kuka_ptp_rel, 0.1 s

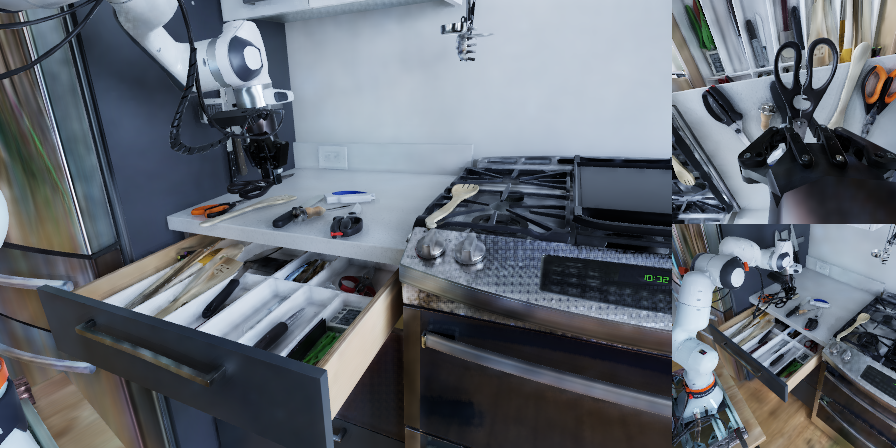R joints 28 28 -3 -88 -4 120 21, 643 284 100, 6 -7 -100, -9 99 -7, 34. Camera 39 -502 318, 68 65 -33, 68 -73 -6

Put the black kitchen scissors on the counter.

PTP_REL {A1 0.47, A2 2.38, A3 -0.06, A4 2.95, A5 -0.40, A6 -0.76, A7 0.79}
GRIP(0.0)
